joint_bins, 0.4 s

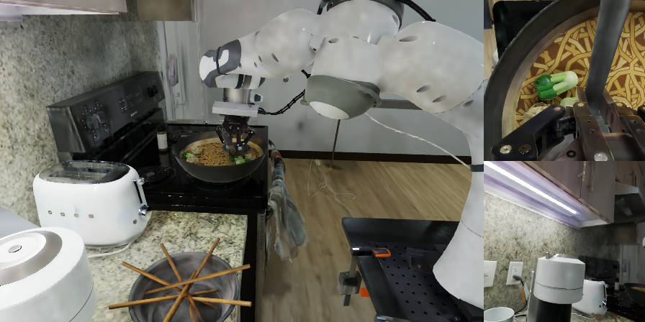R joints 7 64 -71 -87 67 103 20, 535 -435 104, 6 10 -99, 100 -8 6, 19. Camera 462 489 491, 4 -91 -41, -100 -5 0

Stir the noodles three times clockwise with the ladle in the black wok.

140 119 130 122 127 119 133 0
